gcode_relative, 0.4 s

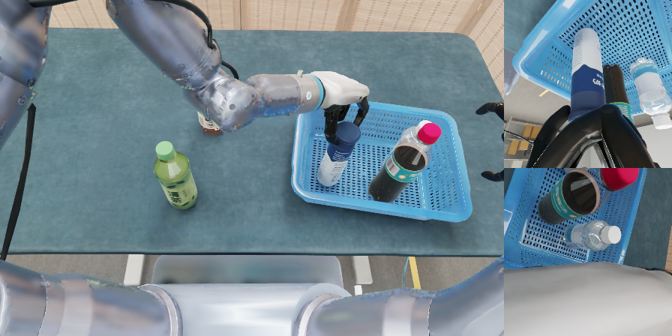R 317 -399 216, 47 32 -83, 83 18 53, 96, tips -16 77 132, -24 158 132, -27 83 82, -42 84 70, -57 82 62. L 355 -174 178, -42 -39 -82, 68 -73 0, 44, tips 17 94 119, 34 132 135, 32 80 79, 45 82 66, 61 82 59. Camera -12 -8 666, 51 1 -86, 4 -100 1

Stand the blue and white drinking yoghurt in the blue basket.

T2 G91 G1 X-0.1 Y-0.4 Z-9.7 A0.0 B0.0 C0.0 S0.0
